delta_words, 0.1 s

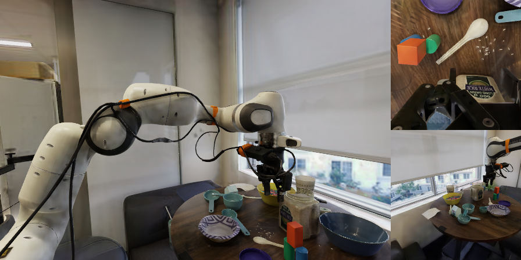R 256 278 622, 3 100 -3, -32 4 95, 59. Camera 439, 0 7 100, 100 3 0

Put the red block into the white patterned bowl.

R right 9 up 5 near 67 tipaway 1 cw 5 tipleft 2 close 1
